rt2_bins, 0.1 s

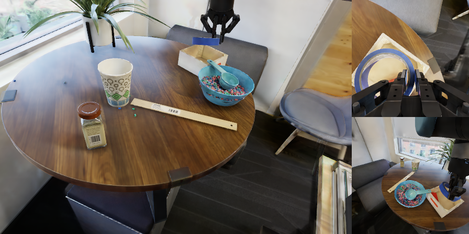R 656 -210 121, -6 -21 -98, -91 -40 14, 14. Camera 426 516 395, 32 -67 -67, -85 -52 11

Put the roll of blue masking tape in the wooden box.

0 128 128 123 128 128 128 255
